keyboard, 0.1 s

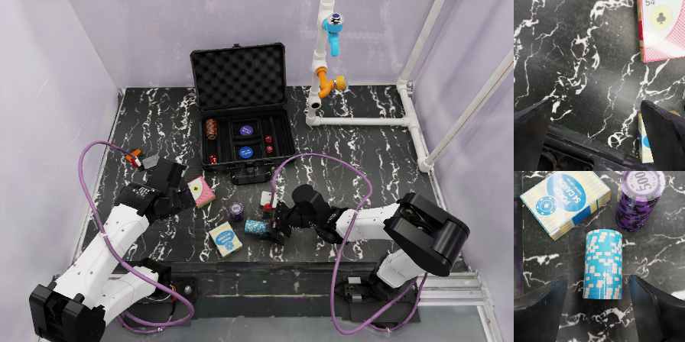R 1 907 346, -88 46 11, 14 3 99, 61. L -258 827 372, -24 84 49, 90 0 44, 88. Camera 954, -2 86 51, 100 2 0

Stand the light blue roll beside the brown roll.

R> f2 w1
